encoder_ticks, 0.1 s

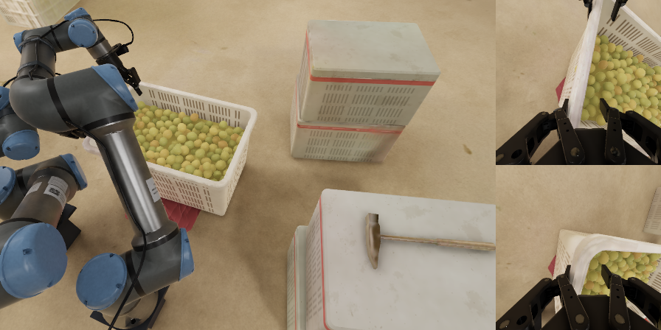R joints -44 -137 -51 -102 76 33, 527 282 280, 4 -43 -90, 47 -79 40, 57. L joints -44 -31 -157 -72 60 21, 312 222 287, 51 -13 -85, 47 -79 40, 57. Camera 42 -585 1073, 48 32 -82, 56 -83 0
1549,484,1462,882,2908,2423,57,1551,1692,265,1231,2730,2286,57

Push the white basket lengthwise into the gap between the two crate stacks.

1544,490,1462,878,2902,2422,56,1544,1691,269,1228,2726,2279,56
